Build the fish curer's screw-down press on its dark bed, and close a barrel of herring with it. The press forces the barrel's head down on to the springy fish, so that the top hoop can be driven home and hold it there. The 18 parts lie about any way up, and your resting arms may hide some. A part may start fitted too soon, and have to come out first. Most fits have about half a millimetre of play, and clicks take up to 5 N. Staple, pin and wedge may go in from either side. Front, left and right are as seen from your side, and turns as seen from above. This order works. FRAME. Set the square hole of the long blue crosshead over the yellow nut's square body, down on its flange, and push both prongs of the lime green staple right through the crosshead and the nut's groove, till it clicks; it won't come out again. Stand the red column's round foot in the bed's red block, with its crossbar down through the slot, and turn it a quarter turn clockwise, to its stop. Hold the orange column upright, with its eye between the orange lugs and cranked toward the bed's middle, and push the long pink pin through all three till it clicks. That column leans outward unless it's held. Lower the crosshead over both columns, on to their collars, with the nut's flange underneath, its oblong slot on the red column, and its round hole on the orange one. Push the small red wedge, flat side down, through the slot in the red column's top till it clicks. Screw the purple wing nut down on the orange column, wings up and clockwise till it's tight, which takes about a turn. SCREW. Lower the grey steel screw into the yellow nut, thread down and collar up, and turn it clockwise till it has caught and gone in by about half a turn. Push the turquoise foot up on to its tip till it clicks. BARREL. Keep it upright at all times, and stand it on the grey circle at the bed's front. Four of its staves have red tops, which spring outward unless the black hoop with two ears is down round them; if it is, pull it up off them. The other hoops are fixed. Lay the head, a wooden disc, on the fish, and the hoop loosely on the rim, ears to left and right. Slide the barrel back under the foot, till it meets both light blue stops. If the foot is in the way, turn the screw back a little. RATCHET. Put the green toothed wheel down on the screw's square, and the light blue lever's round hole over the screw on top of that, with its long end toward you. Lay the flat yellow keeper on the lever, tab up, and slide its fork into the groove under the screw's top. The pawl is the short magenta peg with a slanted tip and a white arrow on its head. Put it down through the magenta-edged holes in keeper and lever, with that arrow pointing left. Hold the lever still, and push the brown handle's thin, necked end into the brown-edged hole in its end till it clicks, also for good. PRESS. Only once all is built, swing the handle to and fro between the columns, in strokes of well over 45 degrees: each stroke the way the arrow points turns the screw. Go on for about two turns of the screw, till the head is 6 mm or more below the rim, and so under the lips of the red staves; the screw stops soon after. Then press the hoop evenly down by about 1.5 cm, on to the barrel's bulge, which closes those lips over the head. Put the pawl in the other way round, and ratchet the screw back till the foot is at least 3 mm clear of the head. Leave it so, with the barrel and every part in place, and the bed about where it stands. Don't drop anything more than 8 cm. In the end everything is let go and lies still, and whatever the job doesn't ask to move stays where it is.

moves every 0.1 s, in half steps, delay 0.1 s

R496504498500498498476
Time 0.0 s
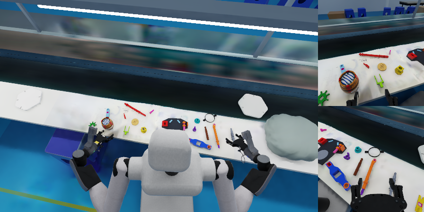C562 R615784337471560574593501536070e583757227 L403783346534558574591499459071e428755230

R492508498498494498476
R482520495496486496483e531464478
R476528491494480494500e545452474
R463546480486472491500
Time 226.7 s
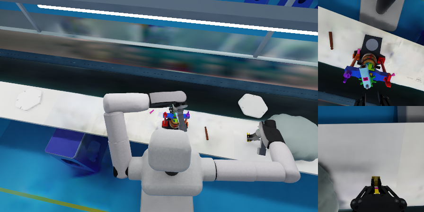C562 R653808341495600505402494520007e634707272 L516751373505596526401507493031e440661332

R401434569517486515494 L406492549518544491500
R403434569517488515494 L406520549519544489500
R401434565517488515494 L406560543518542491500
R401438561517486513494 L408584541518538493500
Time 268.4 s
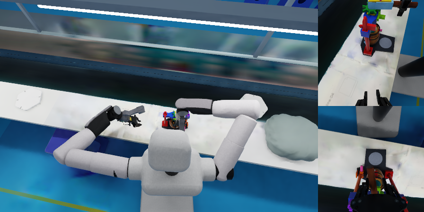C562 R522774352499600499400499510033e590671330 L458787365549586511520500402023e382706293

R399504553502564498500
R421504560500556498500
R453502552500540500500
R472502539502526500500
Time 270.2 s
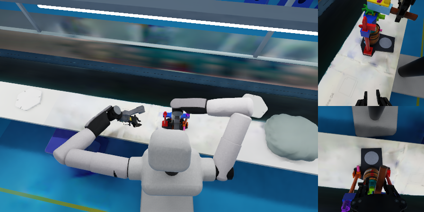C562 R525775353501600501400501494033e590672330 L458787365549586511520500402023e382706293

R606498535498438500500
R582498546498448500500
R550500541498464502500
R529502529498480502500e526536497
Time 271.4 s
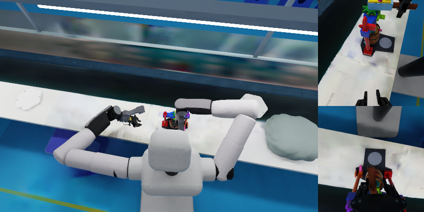C562 R522775352499600500400499505033e591672330 L458787365549586511520500402023e382706293

R482502501500510498500
R508500498500496498500
R530500492500490500500
R542500494500486500500e527482479
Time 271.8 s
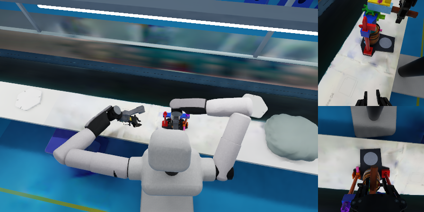C562 R519775352500600500401500510033e587672332 L458787365549586511520500402023e382706293

R538500494498488500500e521482479
R532498498500492498500
R518498499
R508498496
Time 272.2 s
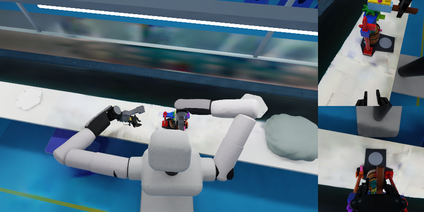C562 R525775352500600500400500503033e591670329 L458787365549586511520500402023e382706293

R502500496
hold
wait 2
R502492498 L504500502500498498540
R502484500 L508502504502496496540
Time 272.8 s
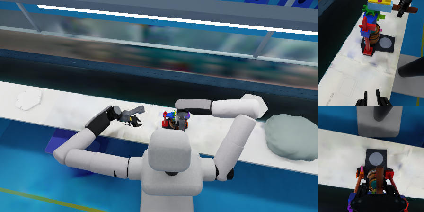C562 R525775352500600500400500503033e591670329 L458787365549586511521500402029e382707292

R500458502 L518504505508492492531
R500436502 L526504505509488488511
R514444507513496517512 L538506502513482479500
R533464510522494535512 L546508506517478475500
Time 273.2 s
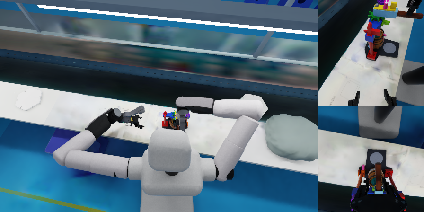C562 R526767352499600501400499502035e595668324 L462787368555581520529505404064e381707291

R548484498522492541508 L554512501517476471500
R548494498522494543500 L560514503516474467500
R546498496522494543500 L562516503516474465500
R546498496522494543500 L566516501516476465500
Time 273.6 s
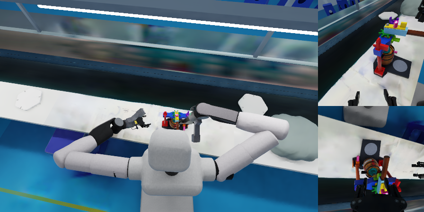C562 R534764353471594517404472492044e619679305 L473787371564563543548510413064e381709290

R546498500526490539500e577644354 L566516501516478463500
R546498506530490535500e547638353 L566518501516480461500
R546502508533488526500 L558522501514482465500e526570545
R547506510535486518500 L554520499512484467500e532578538
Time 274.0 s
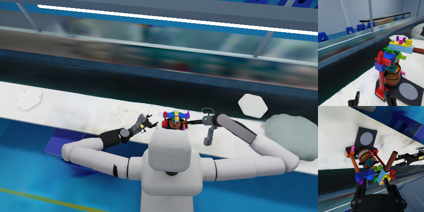C562 R543762355447578533415454473044e633703279 L485788374569537562564507424064e384717298

R539510512538488508500 L544516502511486473500
R535514518542490502500 L536514500509490480500
R519528517542496498500 L524508501505492486500
R511544519542502496500 L516506501504496492500
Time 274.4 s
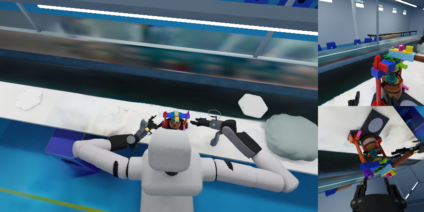C562 R550764360441563550421464451044e633713262 L493790375568520570572501430064e390729304

R495566514540506492500 L508502502
R487580513538512490500e513456549
R478584505532514490500e517448603
R476592495526510491500
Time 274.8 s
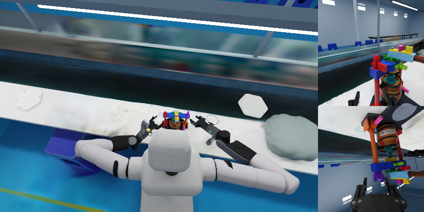C562 R551773367449545573415487450044e632711264 L494791375568518571572500431064e391731305

R480582493518508491500
R482570493514506493500
R486544497510502495500
R490536493502500496500e493528526
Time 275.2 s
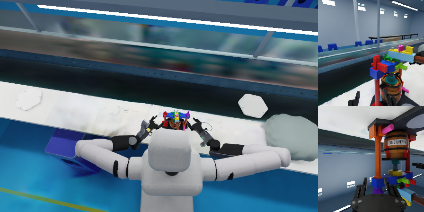C562 R548784369457535583411499455044e632708287 L494791375568517571572500431064e391731305

R498516498e500522498
R504512496
R504506498
R504504500
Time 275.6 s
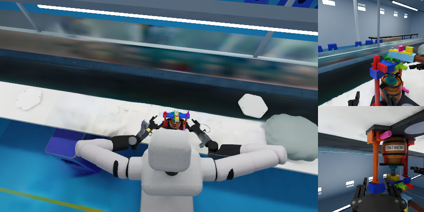C562 R547787368457534584411500455044e632711290 L494791375568517571572500431064e391731305

R504504500
hold
hold
hold
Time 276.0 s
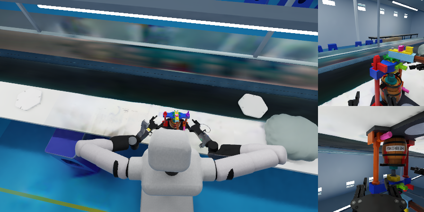C562 R547788368458535584411500455044e631712291 L494791375568517571572500431064e392732306

R496504508 L506502506
R493506516 L513504513
R481510529 L523508525
R478514537e488528533 L530508533498500500500
R474516537e486532531 L536508536
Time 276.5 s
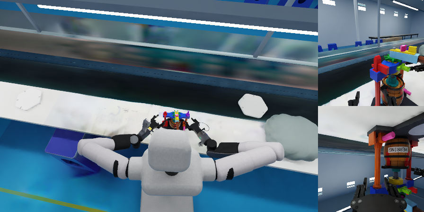C562 R546789372458535584410500455044e630713295 L498792378568518572573500431064e394733308

R478522533 L536508534
R483522521 L523512523
R491518510 L513516511e512520501
R496516500 L504516504e508518496
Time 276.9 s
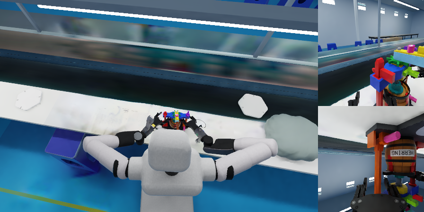C562 R542793378458535584411500455044e628717301 L503794384568517571573500431064e398737312

R498514498 L502516498
R498514498 L500516498
R498516498 L500516498
R498516498 L500516498
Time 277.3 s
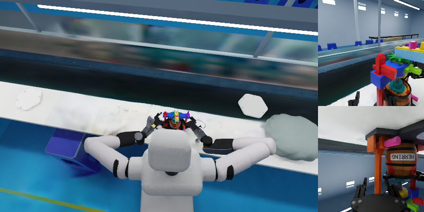C562 R542795378458534584411500455044e627718302 L503796384568517572573500431064e399739312

R498516498 L502516498
R498516496 L502516496
R498516496e498514498 L502516496
R498510496e500510496 L500512496
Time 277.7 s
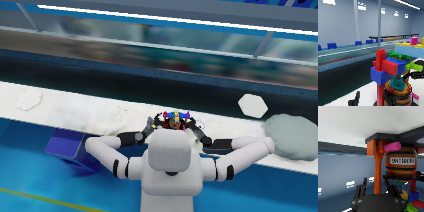C562 R542798379458534584411500455044e626720303 L503799384568517572573500431064e400740312

R500506498 L500506496
L500506496
L500506496
L500506496
L500506496
L500506496
L500506496
L500506498
R500492498 L500496498
R500484498 L500488498
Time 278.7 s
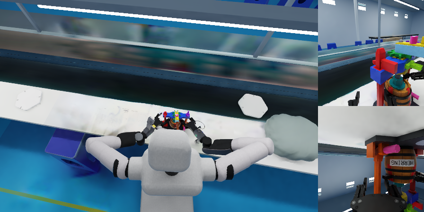C562 R542799378458535584411500455044e626720302 L503799384568517571573500431064e400740312

R509472480 L481482479
R520466459 L464476464
R533464444496500502500 L448472455502500500500
R539462440492500502500 L442470453504502504500
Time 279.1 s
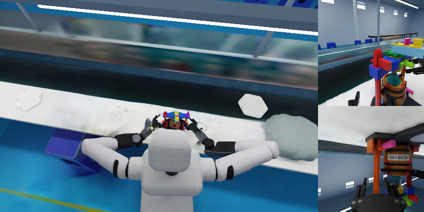C562 R545794372457536583411500454044e629717295 L499797379568519571572500431064e395736308

R546450460476500507489 L438454471511514519476
R549442477458500510489 L437436491516524531476e445418437
R554420499458500510492 L432420509520524537484e452414430
R552416503460500510500 L432420511520524537500
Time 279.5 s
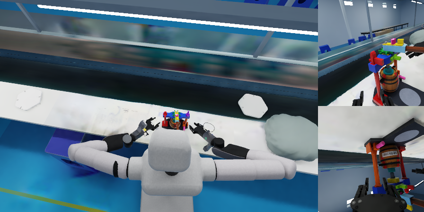C562 R553789362454554570412484455035e634708273 L487789372573526563561516422042e386723297

R554420505462500510500 L436420509522526537500
R552422503460498510500 L434418511522526537500
R552432503462498508500e500494498 L440420511522526537500
R548436506468498506500e503492518 L444420511524526535500
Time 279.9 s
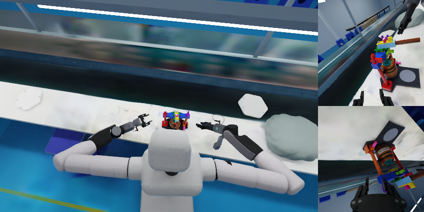C562 R563776359447570548415462463034e633706260 L474777372576541551536539416041e380710285

R538458500472498503500 L460428508528526535500
R530466502476500505500 L472434507530526535500
R518474503484500503500 L494440504530528531500
R512480507494500500500 L506444504530530531500
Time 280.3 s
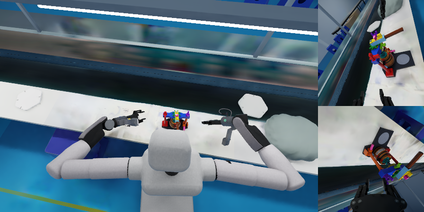C562 R570768358444576532417452471034e633705263 L467766372573552545507559420041e380704277

R504490506 L520450499531532528500
R500494504 L528452501533530526500
R498496502 L536458498531532528500
R498496502 L540458496529532529500
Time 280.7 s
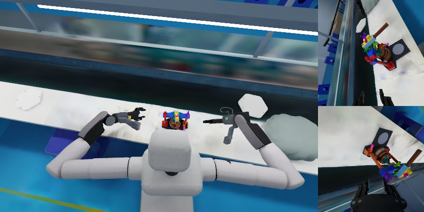C562 R571767358444577530417451472034e633705265 L470758371569560540473573437041e380705279

R498496502 L550462495526534531500
R498496502 L558470495522534533500
L572478496516534535500
L580484494510532538500
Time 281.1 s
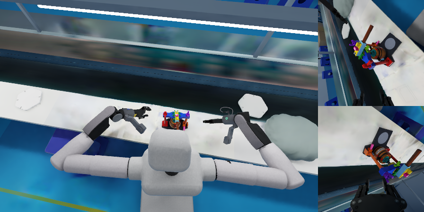C562 R571766358444577531417451472034e633705265 L477755371562570535447570453041e381707289

L590488493506532540500e549536640
L592490497506530540500e572530651
L600494495504530538500
L596496495502532540500
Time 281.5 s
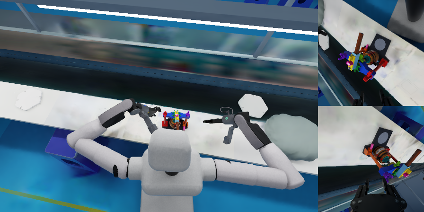C562 R570766358444577531417451472034e633705265 L495756369541588525417548470041e395709318

L594496495502532540500
L592496497504530542500e629376600
L580496500504526542500e634358571
L570494506506524540500
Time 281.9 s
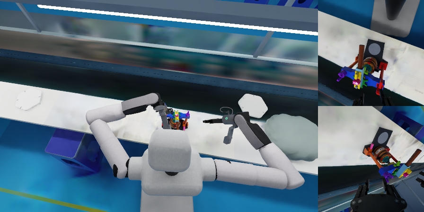C562 R570766358444577531417451472034e633705265 L510757367522596518404525486041e415699337

L556496505506520530500
L548496502503518524500
L532496502503512516500e572440498
L522496503505508510500e552450491
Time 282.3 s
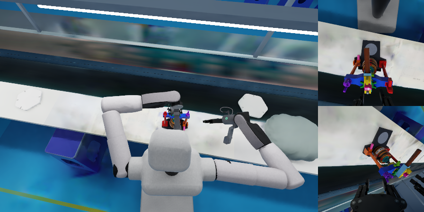C562 R570766358444577531417451472034e633705265 L520757367505598517400505498041e436682343

Re500490504 L510494503502504506500
Re500490504 L506494502
R500508494 L502496502
R500504498
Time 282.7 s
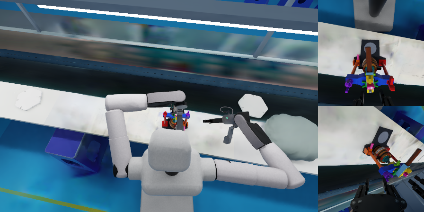C562 R570766359444577531417451472034e633704265 L522757368501598518400501500041e442677342

L502496498
L502496498
hold
hold
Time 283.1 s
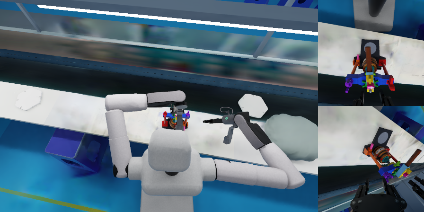C562 R570766358444577531417451472034e633704265 L522756368502598518400501501041e442677342

hold
hold
L502506502
L502512504
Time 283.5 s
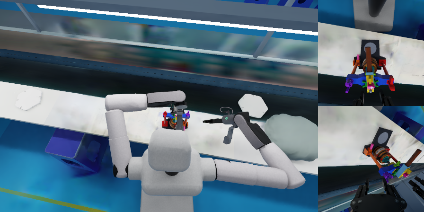C562 R570766358444577531417451471034e633704265 L522756368502598518400502501041e442676342

L500524508e512482493
L501532512e516476491
L497532514
L499530510
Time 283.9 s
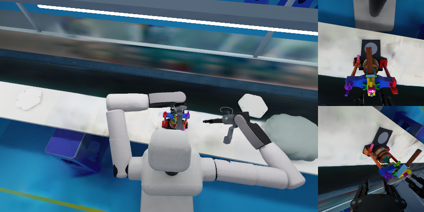C562 R570766358444577531417451472034e633704265 L523761369502598518400502501041e444674342

L498524506e514484493
L498520506e515476489
L496508508
L498502504
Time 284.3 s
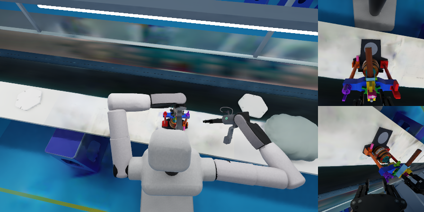C562 R570766358444577531417451472034e633704265 L523765369502598518400502501041e446672341

L500500502502498500460
L500500502502498500460
L500500502500500500472
L500500502500500500479
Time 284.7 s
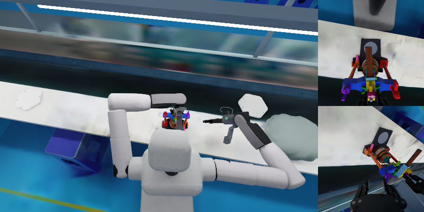C562 R570766358444577531417451472034e633704265 L523765370502598519400502501022e447672341

L500500502500500500479
L500502500500500500479
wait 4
L500492500
L500484500
L500472500
L500466502e503466482
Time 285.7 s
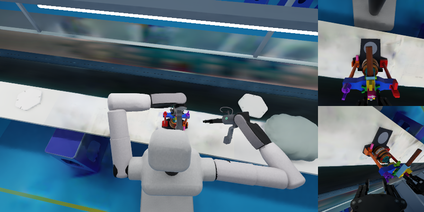C562 R570766358444577531417451472034e633704265 L523763370502598518400501501022e447670340

L500462502e507460478
L498460504
L500464504502522500490
L500468504500544500490
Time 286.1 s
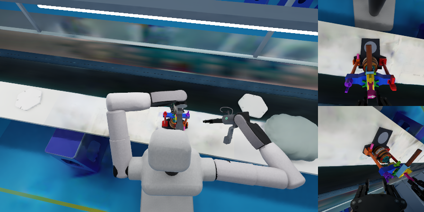C562 R570766358444577531417451472034e633704265 L523757370502598518400501504022e447666337

L500480504500558500490
L502492504502564498490e482506501
L502498500500566500490e480518509
L498498500500566502490
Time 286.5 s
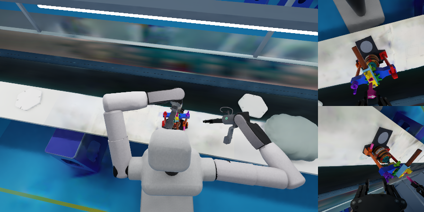C562 R570766358444577531417451472034e633704265 L523754370510598516414500551022e443668338

L504498500500566498490
L504500498498566498490
L504500498498564498490
L506500498498564498490
